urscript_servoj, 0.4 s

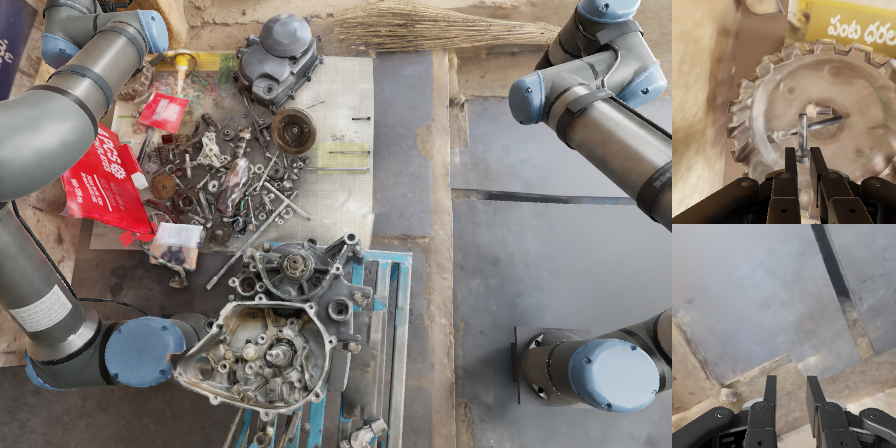R joints -70 -105 -106 -60 90 -224, 559 -335 122, 0 0 -100, -89 45 0, 22. L joints 96 -55 88 -121 -80 -7, 641 648 50, -5 16 -99, 22 -96 -17, 11. Camera 44 44 989, 25 4 -97, 5 -100 -3
servoj([-1.2202, -1.8273, -1.8431, -1.0436, 1.5689, -3.9122]) # right
rq_move(191) # right
servoj([1.6762, -0.9663, 1.5300, -2.1053, -1.3973, -0.1304]) # left
rq_move(222) # left

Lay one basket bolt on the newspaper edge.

rq_move(192) # right
servoj([1.6678, -1.0065, 1.5056, -2.0455, -1.3977, -0.1393]) # left
rq_move(254) # left
